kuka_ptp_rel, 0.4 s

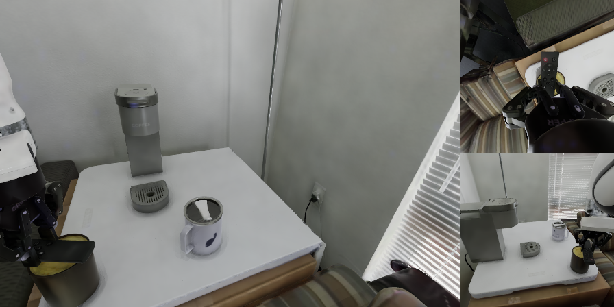R joints 49 21 -34 -142 32 158 42, 457 77 129, -1 1 -100, 83 55 0, 38. Camera 408 -302 442, 77 46 -45, 54 -84 5

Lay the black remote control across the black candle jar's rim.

PTP_REL {A1 -0.64, A2 0.59, A3 0.84, A4 0.22, A5 0.57, A6 0.40, A7 -0.36}
GRIP(0.0)
